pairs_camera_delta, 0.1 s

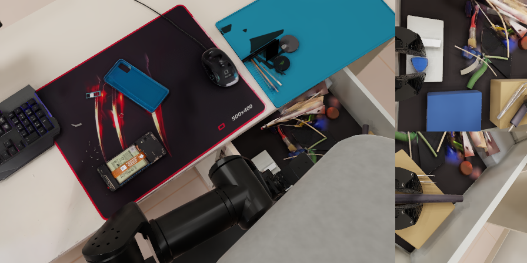R 469 66 987, 11 -30 95, 98 16 -6, 16. L 216 143 973, 35 2 94, 57 79 -23, 27. Camera 866, 0 -28 -96

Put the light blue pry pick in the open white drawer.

R: position x=-2 y=-3 z=+0 rotation rx=+0.4 ry=-0.2 rz=-0.1 grip=+14 | L: position x=+5 y=-5 z=-3 rotation rx=+0.3 ry=+0.8 rz=-0.3 grip=+13
